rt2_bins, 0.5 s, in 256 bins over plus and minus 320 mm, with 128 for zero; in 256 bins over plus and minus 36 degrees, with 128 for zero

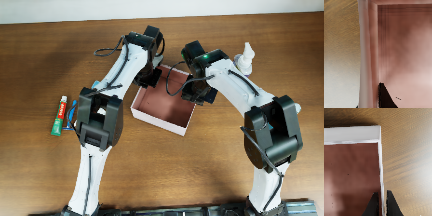R 370 -109 63, 4 -1 -100, -43 -90 -1, 7. L 443 64 40, 1 1 -100, -42 -91 -1, 4. Camera 22 29 899, 36 -2 -93, -5 -100 0

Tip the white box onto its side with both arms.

0 140 128 149 119 107 143 255 135 129 148 119 108 144 255
